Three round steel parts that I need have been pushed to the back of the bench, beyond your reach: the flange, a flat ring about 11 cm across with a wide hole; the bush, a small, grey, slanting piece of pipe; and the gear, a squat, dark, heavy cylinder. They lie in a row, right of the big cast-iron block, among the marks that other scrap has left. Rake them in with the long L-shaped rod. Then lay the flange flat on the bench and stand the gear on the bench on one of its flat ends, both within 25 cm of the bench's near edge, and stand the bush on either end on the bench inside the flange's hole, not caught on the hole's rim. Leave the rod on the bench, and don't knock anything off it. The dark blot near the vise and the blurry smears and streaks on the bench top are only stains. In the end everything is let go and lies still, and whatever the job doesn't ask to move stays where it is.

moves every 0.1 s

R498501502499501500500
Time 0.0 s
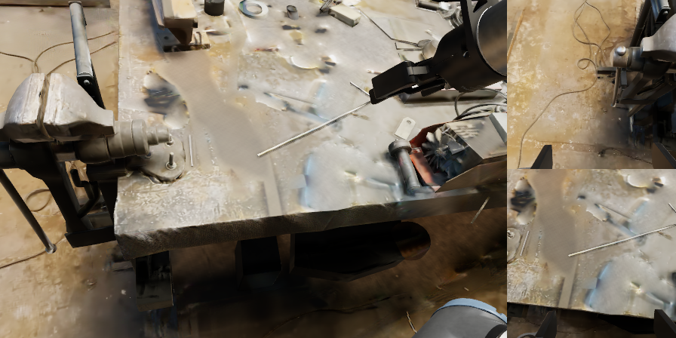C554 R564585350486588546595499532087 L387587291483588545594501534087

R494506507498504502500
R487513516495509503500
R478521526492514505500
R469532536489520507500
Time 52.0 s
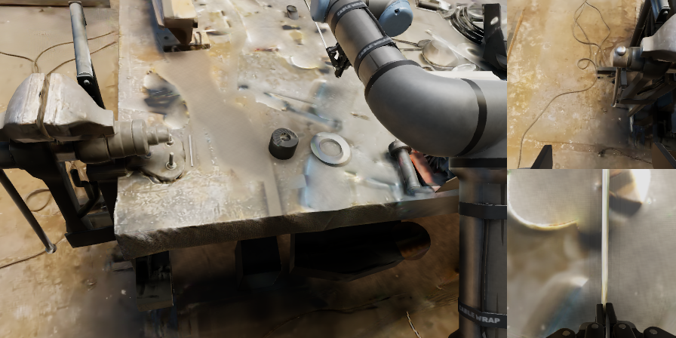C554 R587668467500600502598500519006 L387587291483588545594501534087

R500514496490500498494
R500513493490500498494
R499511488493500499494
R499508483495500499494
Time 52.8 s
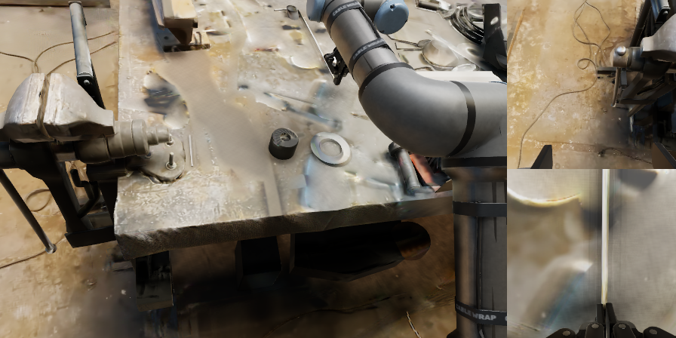C554 R587672462502600492598500519005 L387587291483588545594501534087

R499502480
R499501479
R500501478499500500494
R501501477
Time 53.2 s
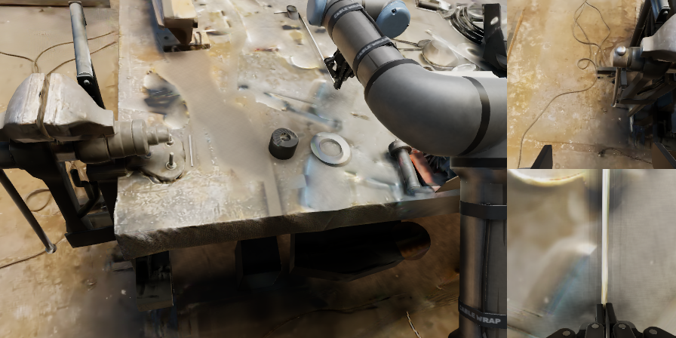C554 R587672457502600491598500519005 L387587291483588545594501534087

R502501476
R503501475
R503501475
R503501474
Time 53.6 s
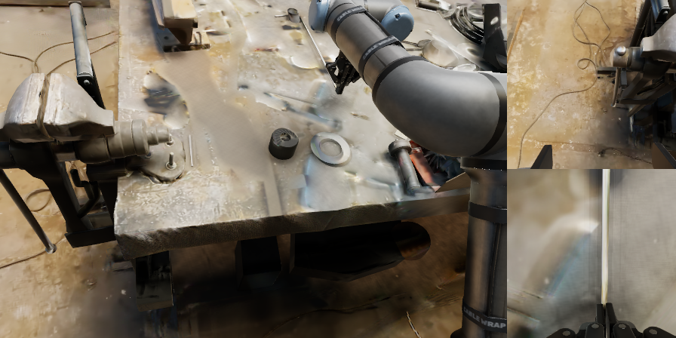C554 R587672451502600491598500519005 L387587291483588545594501534087

R504501474
R504501474
R504501474
R504502474
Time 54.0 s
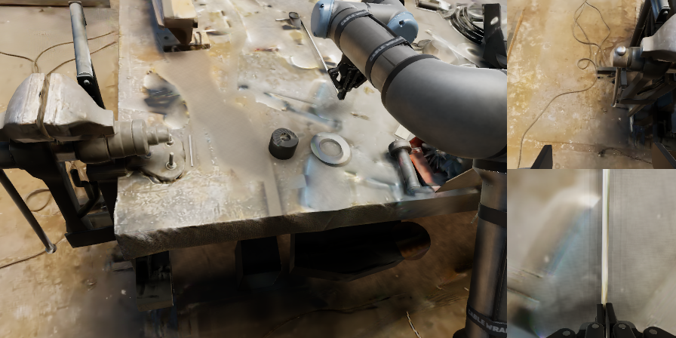C554 R588672445502600491598500519005 L387587291483588545594501534087

R505502474
R505502474
R505501475
R506501475
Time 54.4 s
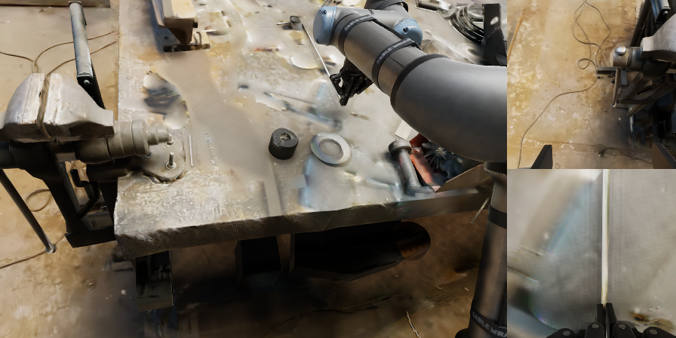C554 R589672439502600491598500519005 L387587291483588545594501534087

R506501475
R506501475
R506501475
R506501475
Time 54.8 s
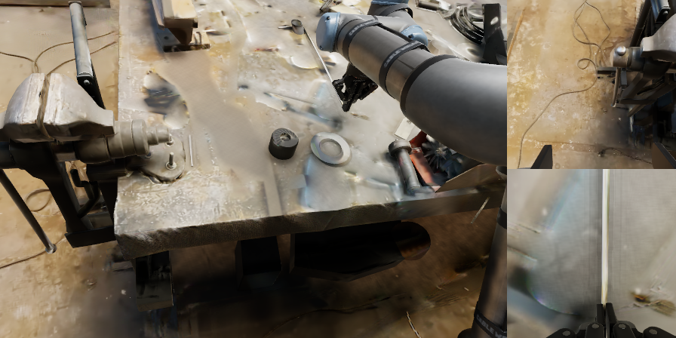C554 R590672434502600491598500519005 L387587291483588545594501534087

R506502475
R506502474
R506502474
R506501474
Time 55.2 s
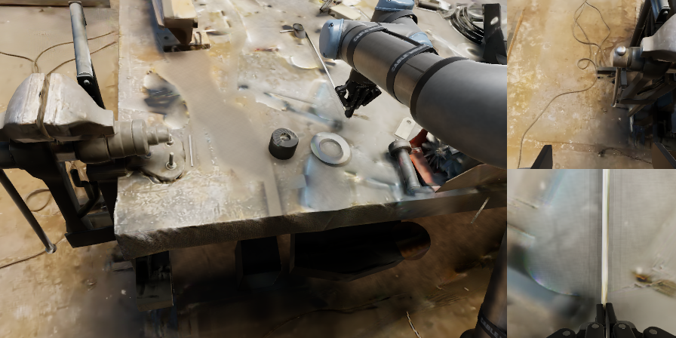C554 R591672428502600491598500519005 L387587291483588545594501534087

R506501474
R505501475
R505501475
R505501475
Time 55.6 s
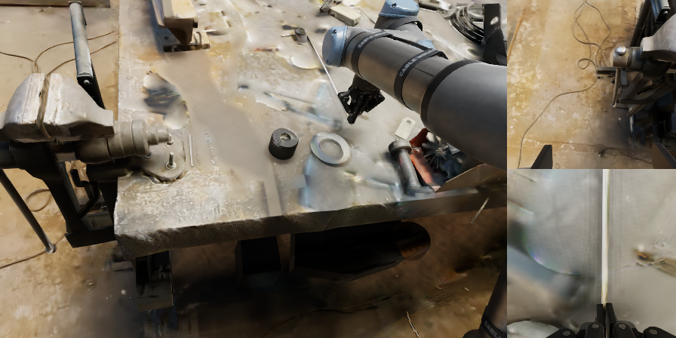C554 R592672422502600491598500519005 L387587291483588545594501534087

R506502475
R506502475
R506502474
R506501474
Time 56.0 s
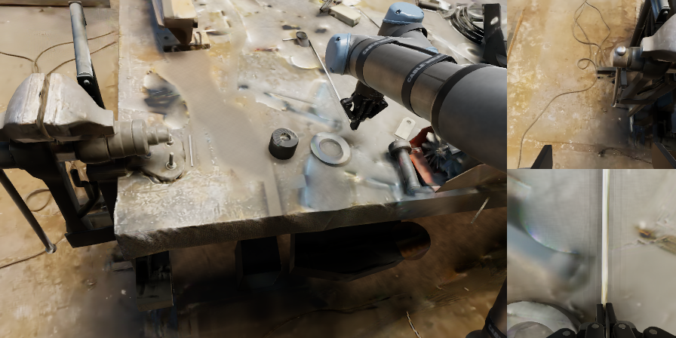C554 R594672416502600491598500519005 L387587291483588545594501534087

R506501474
R506501475
R506501475
R506502475
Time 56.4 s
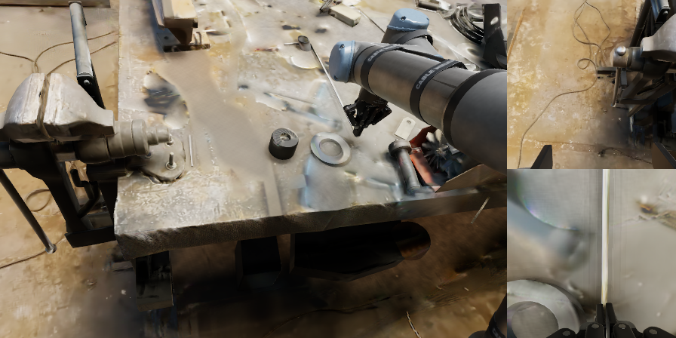C554 R595671411502600491598500519005 L387587291483588545594501534087

R506502475
R506502474
R506501474
R506501474
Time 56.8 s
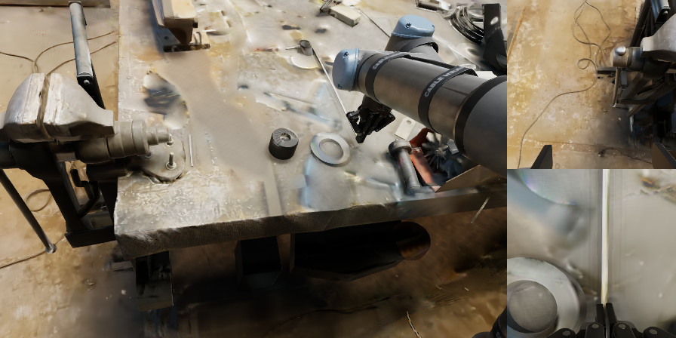C554 R596672405502600491598500519005 L387587291483588545594501534087

R506501474
R505501475
R505502475
R505502475
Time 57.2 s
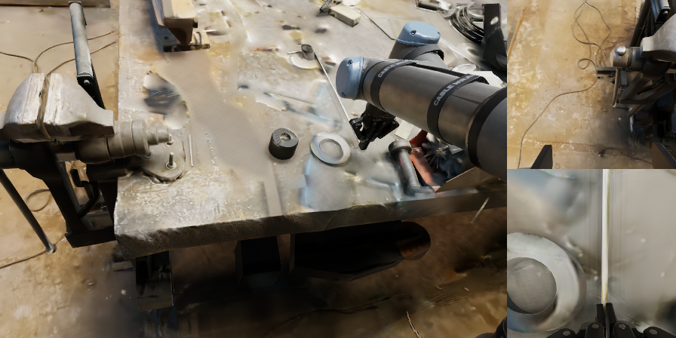C554 R597671399502600491598500519005 L387587291483588545594501534087

R506502475
R506501474
R506501474
R506501474
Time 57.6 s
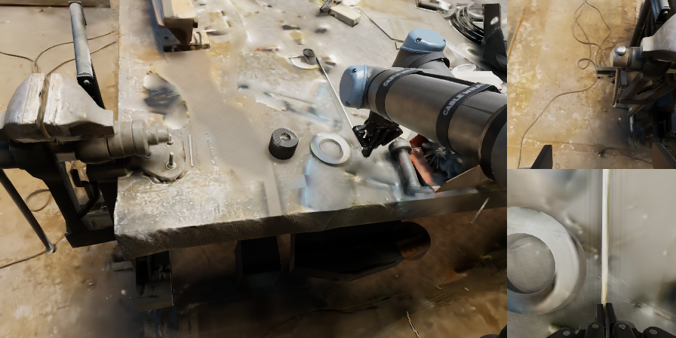C554 R598671393502600491598500519005 L387587291483588545594501534087

R506501474
R506502475
R506502475
R506502475
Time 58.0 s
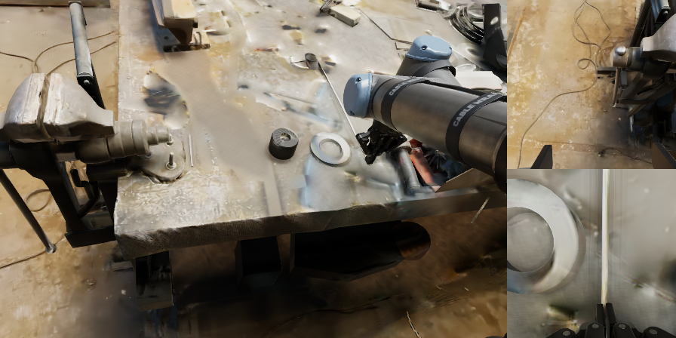C554 R599671388502600491598500519005 L387587291483588545594501534087

R506502474
R505501474
R505501474
R505501474
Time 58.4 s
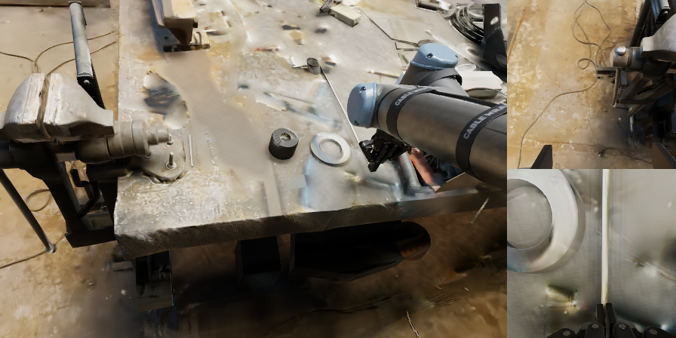C554 R600671382502600491598500519005 L387587291483588545594501534087

R506501474
R506502475
R506502475
R506502475
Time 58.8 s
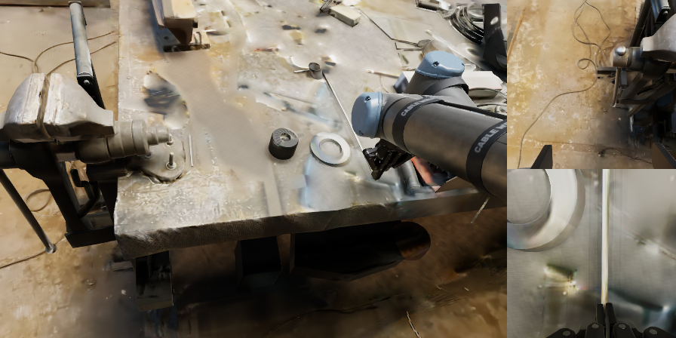C554 R602671376502600491598500519005 L387587291483588545594501534087

R506502474
R505501474
R505501474
R505501474
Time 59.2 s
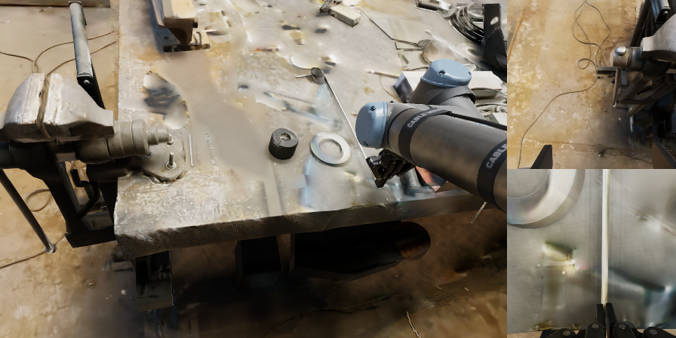C554 R603671370502600491598500519005 L387587291483588545594501534087

R506501474
R505502478
R505502478
R505502479
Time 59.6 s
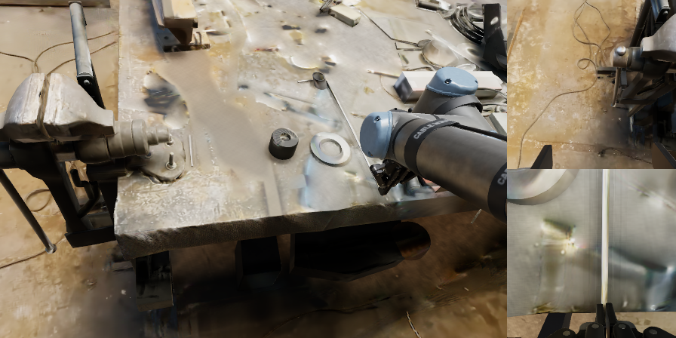C554 R604671365502600491598500519005 L387587291483588545594501534087

R505502479
R504502481
R503502485
R502503490500501500494
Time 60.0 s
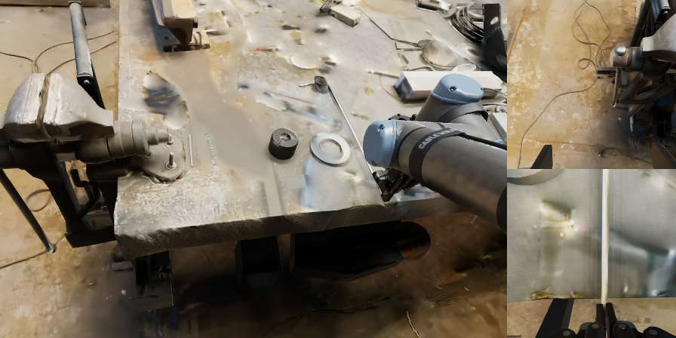C554 R604671361502600491598500519005 L387587291483588545594501534087

R500504497500502500494
R499505503
R498505506500503500494
R497506507
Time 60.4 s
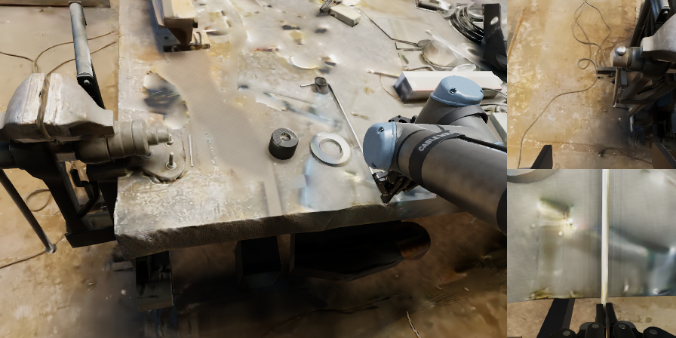C554 R604672361502600491598500518005 L387587291483588545594501534087

R496505508501503500494
R496505508
R496505508
R496505508501502501494
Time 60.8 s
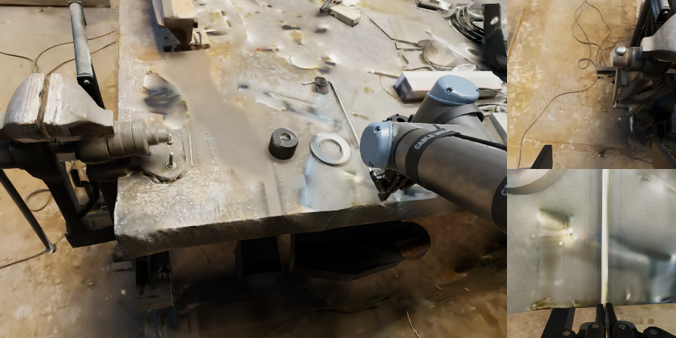C554 R604673363502600492599499516005 L387587291483588545594501534087

R497505507
R497505506501502501494
R497505505
R498504504
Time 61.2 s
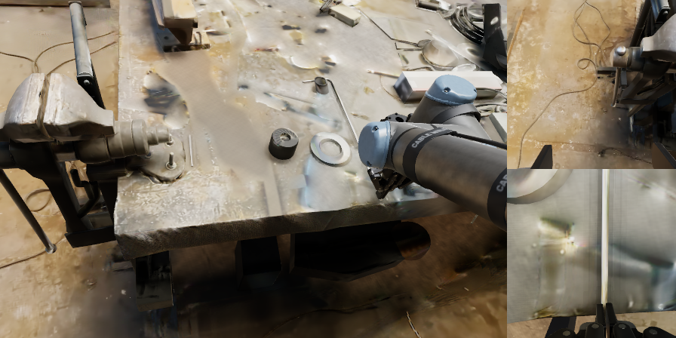C554 R603674364501600493599500514005 L387587291483588545594501534087

R498504503
R498504503500501500494
R498504503
R498504503
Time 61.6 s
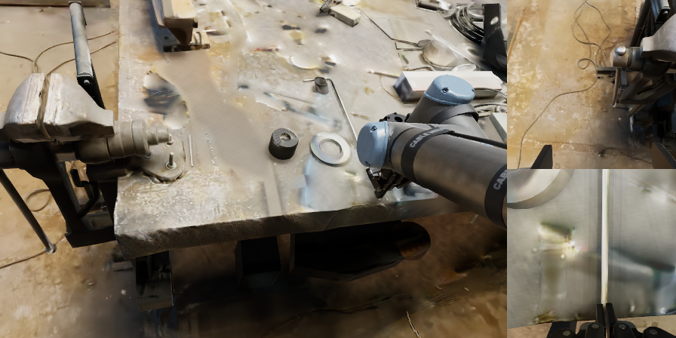C554 R602674365501600493599500514005 L387587291483588545594501534087

R498504503500502500494
R498504502
R498504502
R498504502
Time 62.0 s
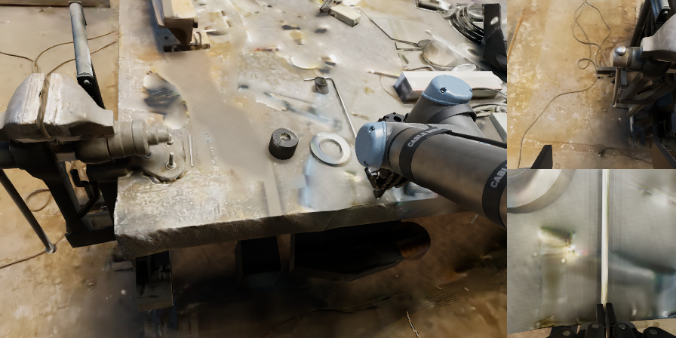C554 R602675366501600493599500512005 L387587291483588545594501534087

R498504502501501500494
R498504502
R498504503
R499505501
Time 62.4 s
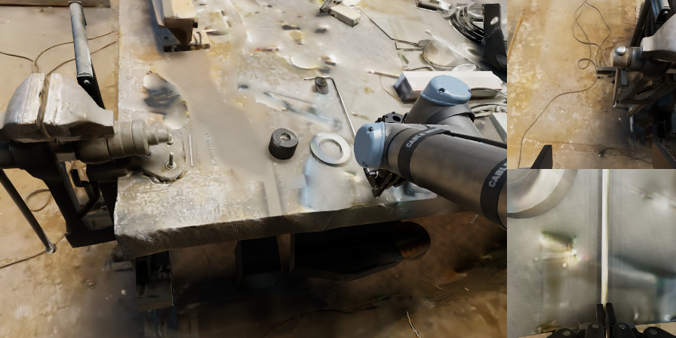C554 R601675367501600494599500512005 L387587291483588545594501534087

R499504501
R500504500
R500503499
R500503499
R500502499
R500502499
R500502499
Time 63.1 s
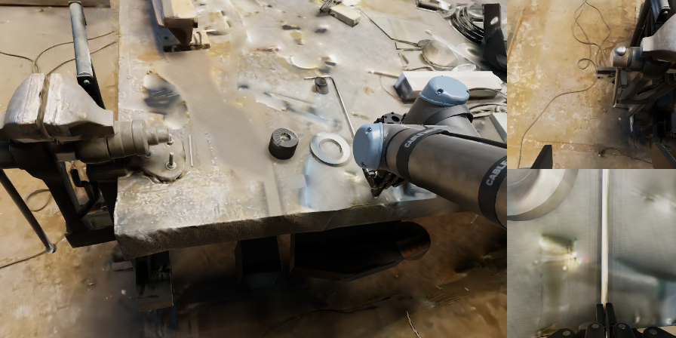C554 R601676367501600495599500512005 L387587291483588545594501534087

hold
hold
hold
hold
hold
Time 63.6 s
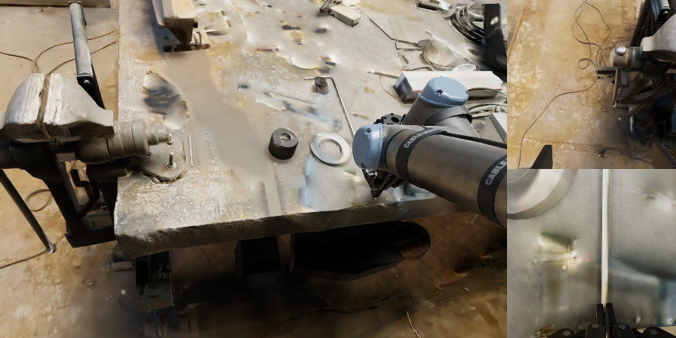C554 R601677367501600494599500512005 L387587291483588545594501534087

R500499500500501500540
R500499500500501500540
R500498500500501500540
R500498500500500500540
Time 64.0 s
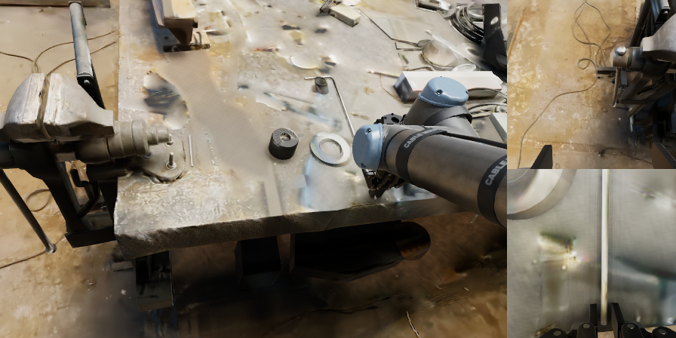C554 R601677367501600494599500511024 L387587291483588545594501534087

R500492500500500500540
R500486501501500500534
R500481501501500500520
R500482501501500500520
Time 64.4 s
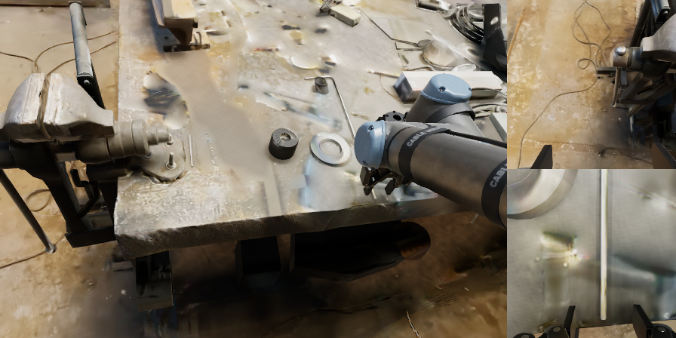C554 R601674367501600494599500511060 L387587291483588545594501534087

R500481501500500500510
R500480501
R500478501
R500481500
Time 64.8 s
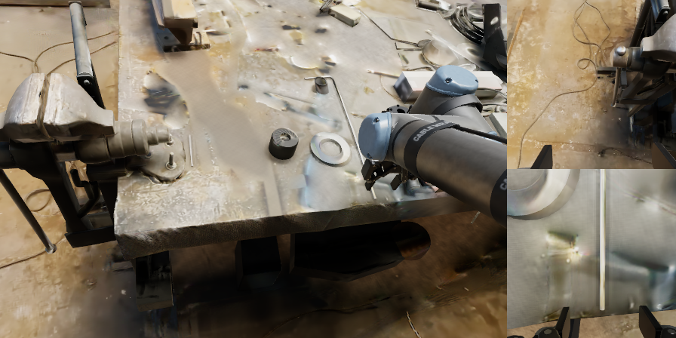C554 R601669367501600494599500511065 L387587291483588545594501534087

R500486500
R500491500
R500495500
R500498501
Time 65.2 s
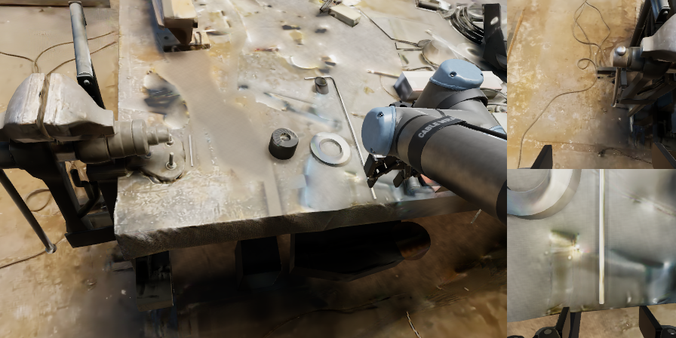C554 R601667367501600494599500511065 L387587291483588545594501534087

hold
hold
R499500504
R498497514500497500500
R495493530501494500500
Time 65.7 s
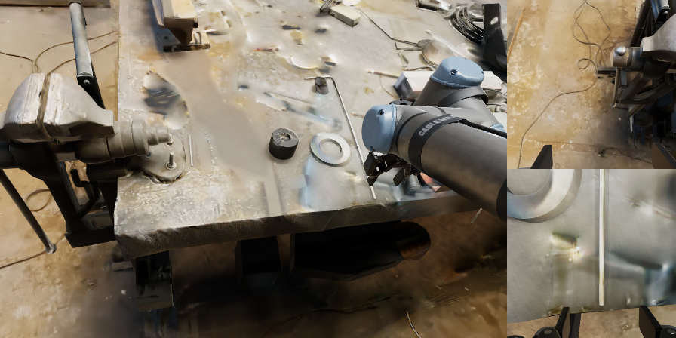C554 R601666368501600494599500511065 L387587291483588545594501534087

R491490550501490501500
R488486570501486501500
R484484588501483501500
R480484603501479501500
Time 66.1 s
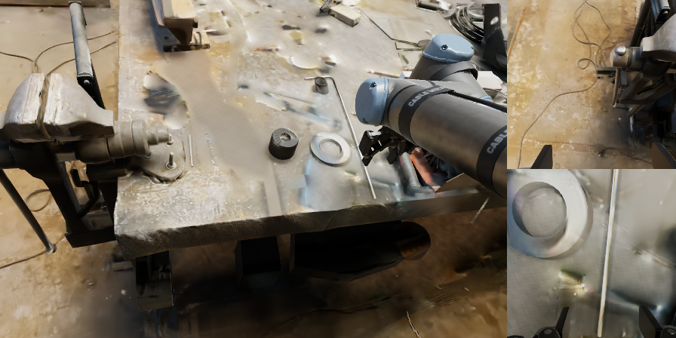C554 R598662383501600496598500522065 L387587291483588545594501534087

R477486614501477501500
R474489621501475501500
R472494624501473501500
R470499624501472501500
